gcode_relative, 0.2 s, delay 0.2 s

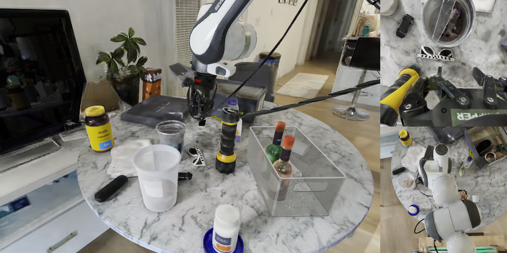R 656 145 128, 10 6 -99, 93 -37 7, 69. Camera 148 597 444, 69 -57 -45, -63 -77 0

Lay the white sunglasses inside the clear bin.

G91 G1 X-2.1 Y4.0 Z-16.0 A1.4 B0.5 C-7.6 S68.7
